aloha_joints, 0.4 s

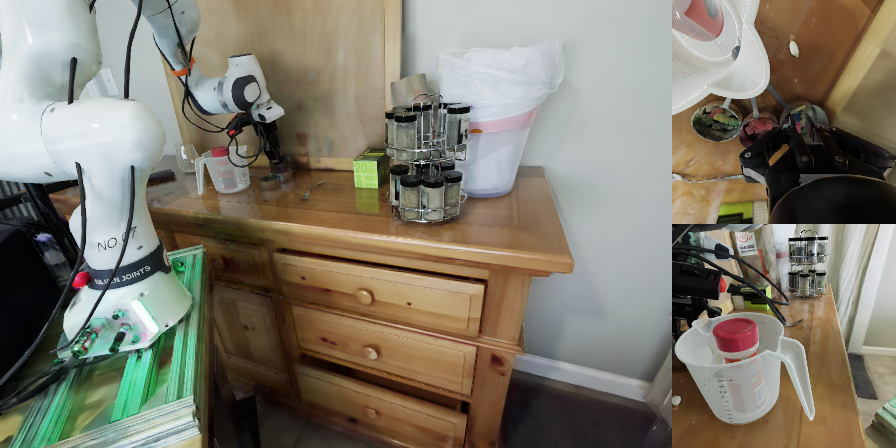R joints 74 22 -18 -122 11 157 70, 357 525 41, 17 19 -97, 32 92 24, 23. Camera 217 -590 350, 25 85 -46, 94 -32 -10
[1.299, 0.391, -0.310, -2.137, 0.185, 2.736, 1.224, 0.27]

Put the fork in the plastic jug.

[1.316, 0.249, -0.347, -2.194, 0.117, 2.649, 1.196, 0.52]
